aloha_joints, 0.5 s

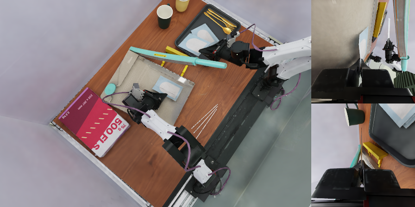R joints 25 78 27 27 26 98, 372 -179 129, 93 -5 -37, -37 -3 -93, 2. L joints -6 123 80 -25 57 -27, 393 109 63, 11 -86 -50, 8 -50 86, 1. Camera 268 330 954, 14 -18 -97, -78 -62 0
[-0.100, 2.149, 1.399, -0.435, 1.001, -0.468, 0.01, 0.432, 1.368, 0.475, 0.474, 0.452, 1.710, 0.02]

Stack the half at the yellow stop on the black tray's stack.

[-0.100, 2.149, 1.399, -0.435, 1.001, -0.468, 0.00, 0.206, 1.353, 0.379, 0.557, 0.442, 1.747, 0.00]
